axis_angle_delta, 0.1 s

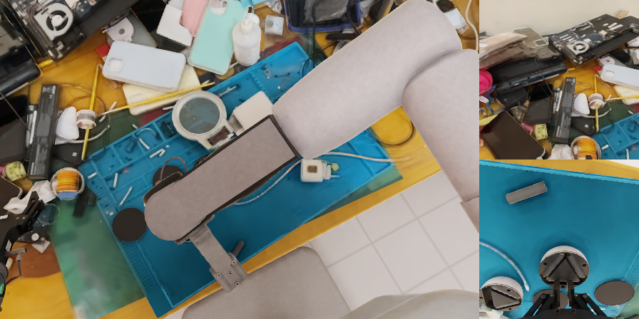R 345 78 37, 22 4 -97, -18 98 0, 9. L 469 323 126, 79 -20 -58, -26 -97 -3, 70. Camera 158 52 810, 29 -15 -95, -45 -89 0

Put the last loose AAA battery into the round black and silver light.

right position: 1.1 0.2 2.1; rotation: -0.12 0.99 -0.05 8.4; gripper: 4.9
